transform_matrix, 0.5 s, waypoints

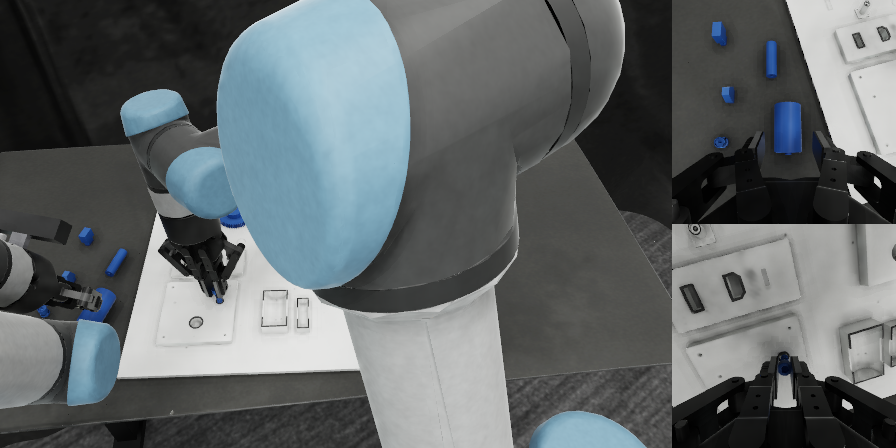R 387 111 52, -18 -9 -98, -34 -93 15, 11. L 371 301 75, 40 -15 -91, -36 -93 0, 44. Camera -130 2 726, 67 -10 -74, -15 -99 0
right matrix: 0.921 -0.345 -0.182 0.387 -0.365 -0.926 -0.093 0.111 -0.136 0.152 -0.979 0.052; gripper: 0.011
left matrix: 0.844 -0.361 0.396 0.371 -0.326 -0.933 -0.155 0.301 0.425 0.002 -0.905 0.075; gripper: 0.044

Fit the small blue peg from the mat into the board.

right matrix: 0.924 -0.348 -0.161 0.388 -0.364 -0.928 -0.084 0.111 -0.120 0.136 -0.983 0.048; gripper: 0.000
